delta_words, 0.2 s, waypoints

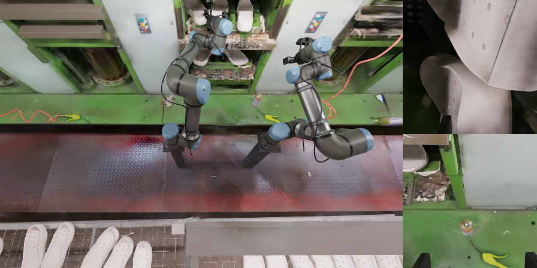R 570 944 876, -1 88 47, 100 0 2, 87. L 23 893 1206, -36 46 81, 18 89 -42, 62. Camera 1663, 0 92 38, 100 0 0

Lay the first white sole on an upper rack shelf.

L left 1 down 2 away 2 tipaway 0 close 3
